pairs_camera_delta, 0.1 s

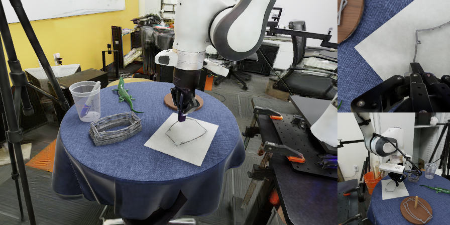R 42 16 630, -6 85 52, 47 48 -74, 2. Camera 378, 6 -85 -52

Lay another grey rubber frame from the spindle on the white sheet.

position x=-8 y=+19 z=+13 rotation rx=-0.4 ry=-0.7 rz=-0.4 grip=-2
